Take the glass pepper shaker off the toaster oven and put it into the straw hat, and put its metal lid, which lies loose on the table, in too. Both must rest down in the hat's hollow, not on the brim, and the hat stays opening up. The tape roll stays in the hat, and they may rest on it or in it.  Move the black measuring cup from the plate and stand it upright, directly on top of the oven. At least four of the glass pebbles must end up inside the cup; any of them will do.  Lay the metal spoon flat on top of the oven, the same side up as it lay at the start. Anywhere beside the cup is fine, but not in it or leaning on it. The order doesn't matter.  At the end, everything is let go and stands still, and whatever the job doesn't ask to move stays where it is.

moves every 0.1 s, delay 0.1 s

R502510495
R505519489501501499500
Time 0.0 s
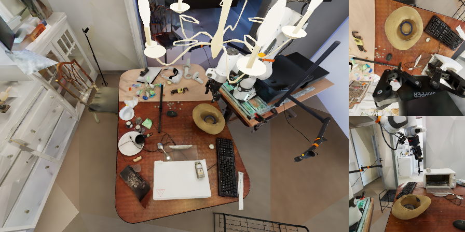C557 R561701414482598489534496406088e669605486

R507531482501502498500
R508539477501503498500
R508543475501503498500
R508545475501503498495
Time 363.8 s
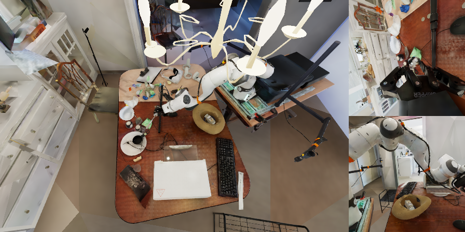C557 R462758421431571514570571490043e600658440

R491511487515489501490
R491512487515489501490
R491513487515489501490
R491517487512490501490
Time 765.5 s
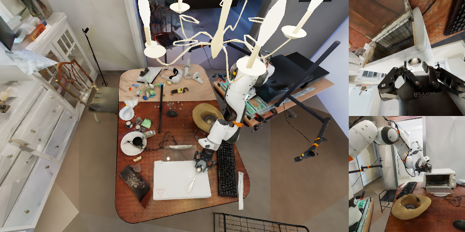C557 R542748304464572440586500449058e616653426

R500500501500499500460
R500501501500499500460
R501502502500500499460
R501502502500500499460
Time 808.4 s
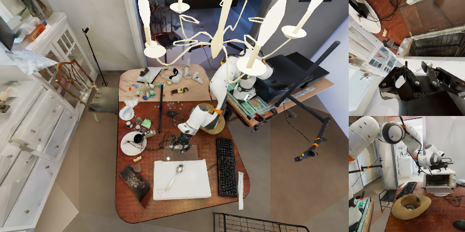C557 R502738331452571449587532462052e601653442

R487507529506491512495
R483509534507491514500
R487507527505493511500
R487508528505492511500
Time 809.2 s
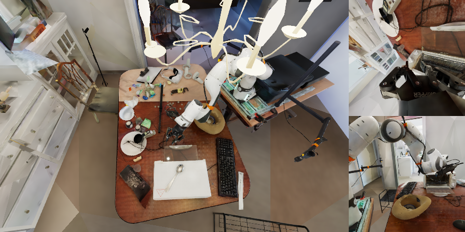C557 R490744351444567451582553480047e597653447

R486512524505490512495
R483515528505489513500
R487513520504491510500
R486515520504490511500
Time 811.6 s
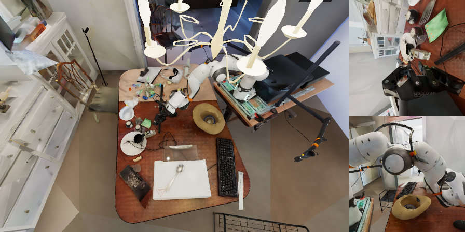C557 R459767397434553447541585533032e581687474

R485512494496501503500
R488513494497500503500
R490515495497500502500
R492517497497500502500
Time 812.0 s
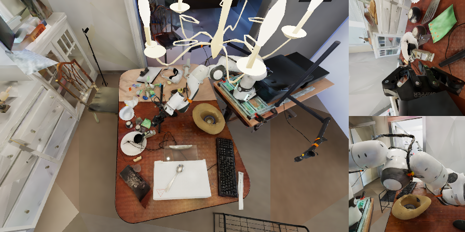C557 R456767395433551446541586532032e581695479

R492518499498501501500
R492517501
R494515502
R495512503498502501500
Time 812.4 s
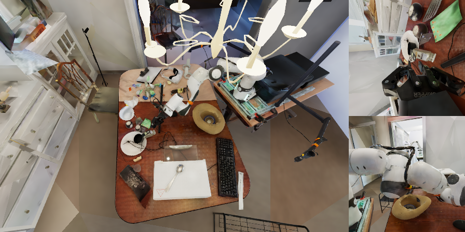C557 R454769393434551445540586532032e582702480

R496511505
R497510505
R497511505
R498509504
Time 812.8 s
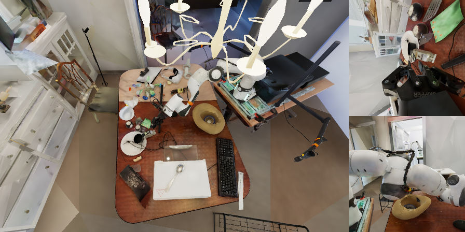C557 R454770393433550445540586531032e582704480

R499506501
R500502499
R500498497
R500496497
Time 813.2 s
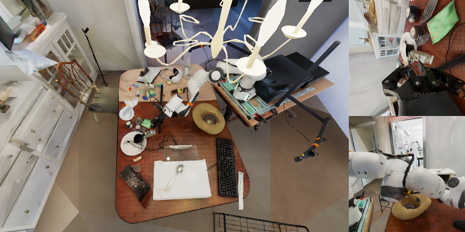C557 R453773394433550445540587530032e583706479

R500497498
hold
hold
hold
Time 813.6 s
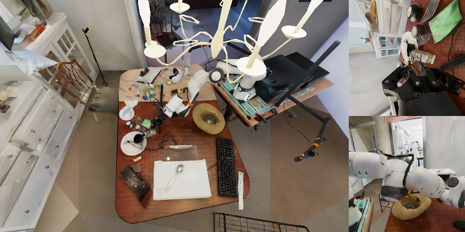C557 R453772393432549445539587529032e583707478

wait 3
R495503497500500498500
R490506493
R490506493
R489510492500500498500
R489512494
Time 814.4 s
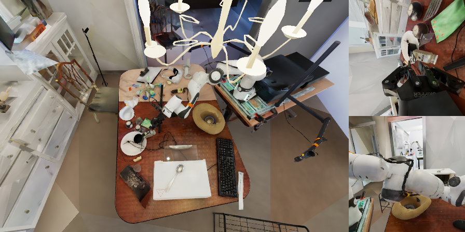C557 R451771392433549444540587529032e584709476

R489512495
R491510494
R492508493
R492507495
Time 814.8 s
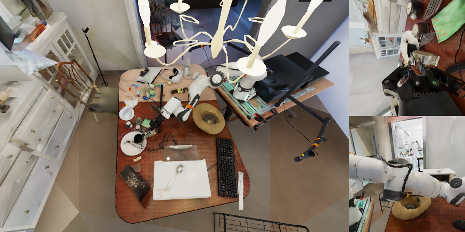C557 R449774390433549444541587527032e586712469

R492507495
R492508496503499499500
R495506496503499499500
R497502496503498500500
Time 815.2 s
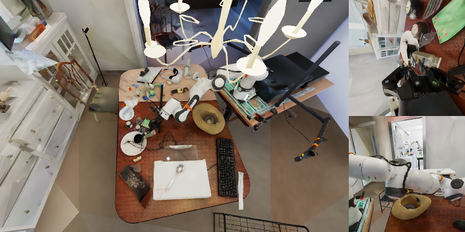C557 R447776389433550445542587527032e588713463

R499500497502498500500
R499503501
R500506503
R501506502502498498500
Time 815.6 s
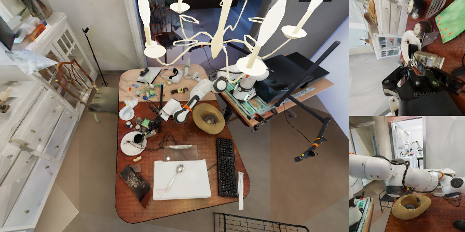C557 R446775388432549445541587528032e590713458

R501504500
R501503499
R501500498
hold
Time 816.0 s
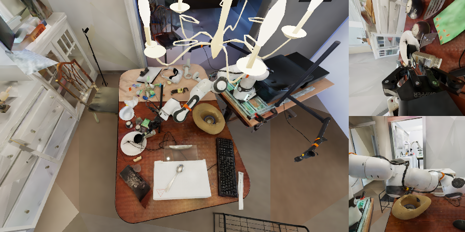C557 R446776388434551445542586530032e590714458

hold
hold
hold
hold
R500500500499500500469
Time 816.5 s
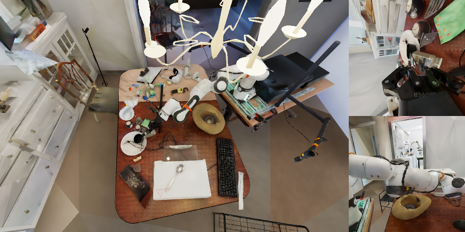C557 R446777388434551445542586530032e590714458

R500499500499500500469
R500499500499500500472
R500499500499500500482
R500499500499500500493
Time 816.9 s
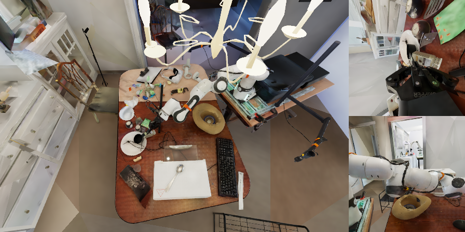C557 R446776388434551445542586530005e590714458

hold
hold
R501502500
R501503500
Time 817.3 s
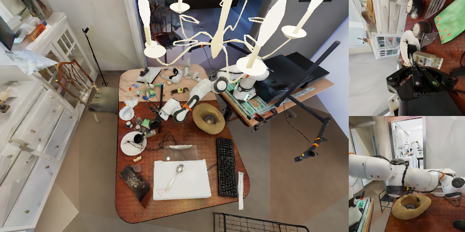C557 R446776388434551445542586529004e590714458

R501503500
R501503500
R501503500
R501503500
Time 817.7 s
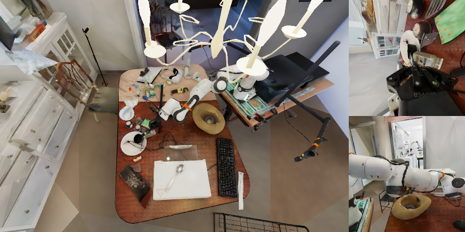C557 R446776388434551445541586529004e590714458

R501503500
R501503500
R501503500
R501503500
R501503500
R501503500
R501503500
R501503500
R501502500
R501502500
R501502500
R501502500
R500499499
R499497499500500501497
R498494499
R497491498499500502497
R497488498
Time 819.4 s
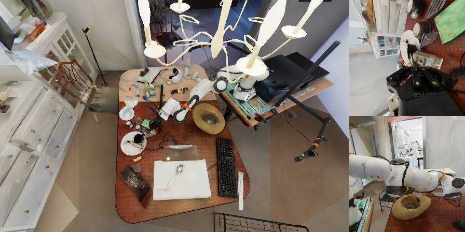C557 R446776388434550445541586529004e590714458

R495485498499500503497e496491501
R494480498499500504497
R493475498498501505497
R492468497499501506497
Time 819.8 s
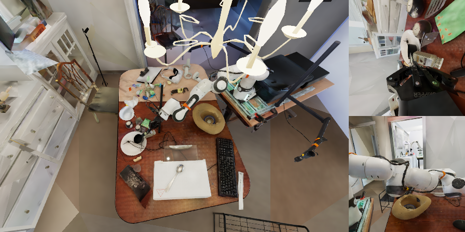C557 R446776388434549444541587528004e590713458

R492461497498501507497
R492455498498501508497
R492448500497501509497
R493444500497500509497
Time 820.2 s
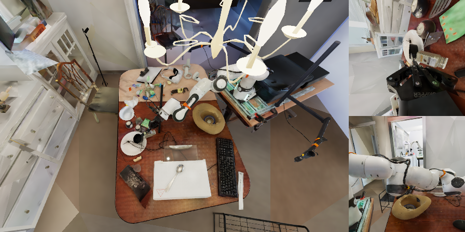C557 R445771387432547444538588527003e588711460

R495443500497500509497
R497452500498500508497
R499462500499500506497
R499471500500500505497
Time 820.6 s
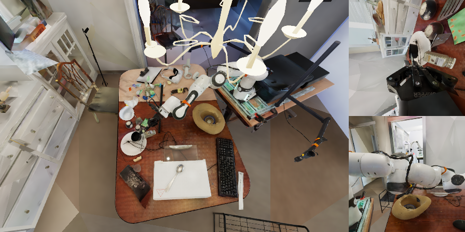C557 R444763387430542442535591524003e585705464

R499475500500500505497
R498475501500500505497
R497475501500501505497
R498478500500500504497
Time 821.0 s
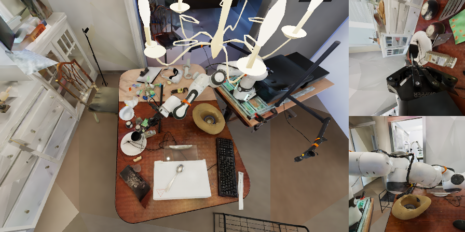C557 R444761387429541442533591524003e584704467

R500485498
R501493497
R502500498
R501503499
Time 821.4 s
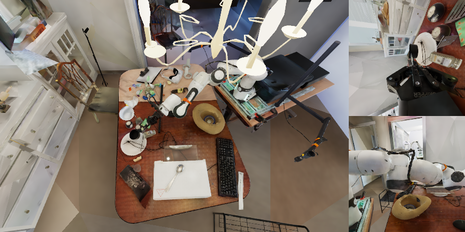C557 R443755387428539442530592525003e583701468

R500504500
R499503501
R498502501
R499502501
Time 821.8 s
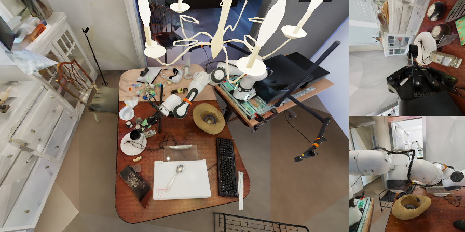C557 R444756387429539442530592525003e583701469

R499502501
R499502501
R498502501
R498502501
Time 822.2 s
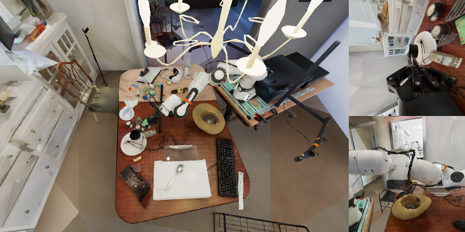C557 R444756387429539442531592524003e583701469

R498501501
hold
hold
hold
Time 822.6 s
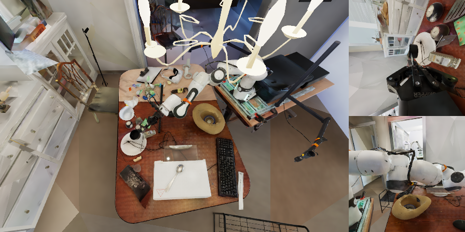C557 R444756387428539442531592524003e583701469

hold
hold
hold
hold
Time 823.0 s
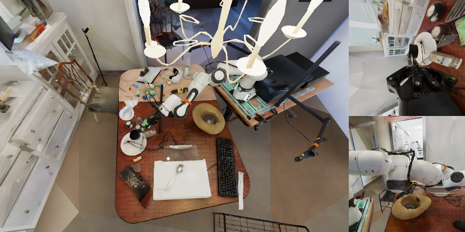C557 R444756387428539442530592524003e584701468

hold
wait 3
R509496495500501500497
R518492490500503500497
R529485483499504500497
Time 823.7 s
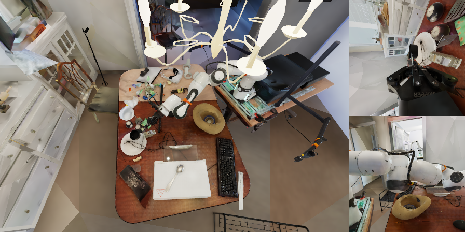C557 R444756387427538443530592524003e583700467

R538480477499505499498
R543477476499505499497
R546476479500505498498
R547477482500505498498
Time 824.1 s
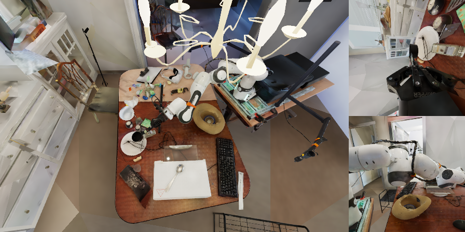C557 R452752379424536446530593520003e583693465

R548479485501505497498
R538486493502503497498
R539486493502504497497
R540486493502504497497e518440471
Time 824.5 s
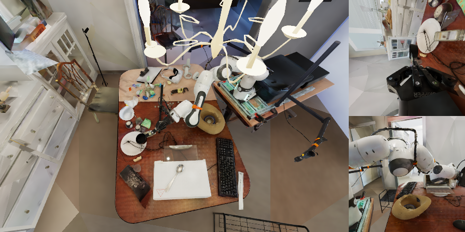C557 R462745371421535449531593517003e584682461

R544483490501506498497
R538484493501505499498e543436437
R540476493500507500497e557440425
R542469492499508501498e569448421
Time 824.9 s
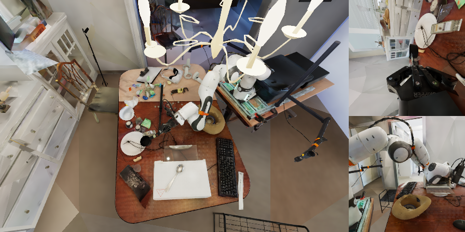C557 R471745366422539452535592517003e591672449

R547467492498508501497e576456424
R541471496498507501497e567467438
R544471494498507501497e563470450
R546475494498508500498
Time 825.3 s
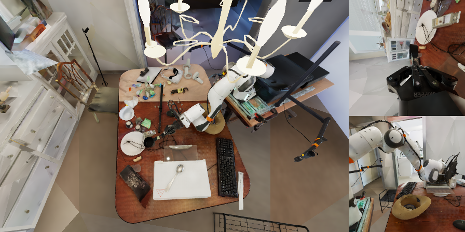C557 R480738359419537455534593515003e606664430

R547485496499508498498
R537496504500507497497
R537499505501507497498
R536498505502507497498
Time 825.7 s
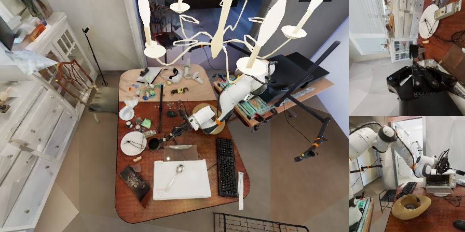C557 R491729352416534458533594509003e622659420

R539496501503508497498
R534499502504506497498e542488486
R537499499504506496498
R537500500504506497498
